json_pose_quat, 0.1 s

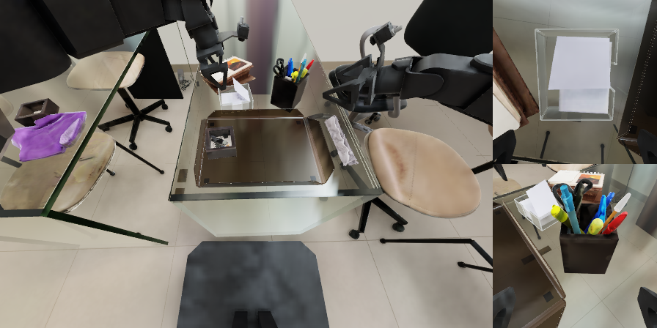R 618 -207 127, 51 73 -45, 82 -57 0, 99. L 695 100 105, 4 -21 -98, -98 -18 0, 99. Base. Camera 222 24 396, 50 0 -86, 0 -100 0
{"right": {"position": [0.618, -0.207, 0.127], "rotation": [0.242, -0.756, -0.393, -0.465], "gripper": 0.099}, "left": {"position": [0.695, 0.100, 0.105], "rotation": [0.069, 0.762, -0.638, 0.084], "gripper": 0.099}, "base": [0.000, 0.000, 0.000]}

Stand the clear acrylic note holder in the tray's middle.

{"right": {"position": [0.621, -0.210, 0.128], "rotation": [0.240, -0.756, -0.389, -0.468], "gripper": 0.100}, "left": {"position": [0.696, 0.097, 0.099], "rotation": [0.068, 0.762, -0.638, 0.084]}}
